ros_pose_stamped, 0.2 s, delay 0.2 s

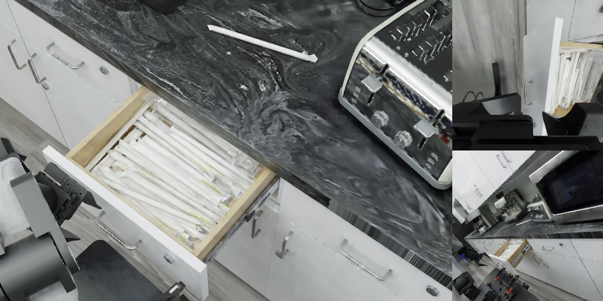R 196 282 -35, 41 0 -91, 91 0 41, 65. Camera -14 -213 965, 42 33 -85, 62 -78 0
pose: {position: {x: 0.1965, y: 0.2818, z: -0.0347}, orientation: {x: 0.692, y: 0.691, z: 0.147, w: 0.148}}
gripper: {position: 0.0654}

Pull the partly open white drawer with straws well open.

pose: {position: {x: 0.1967, y: 0.2768, z: -0.0368}, orientation: {x: 0.691, y: 0.691, z: 0.141, w: 0.157}}
gripper: {position: 0.0650}
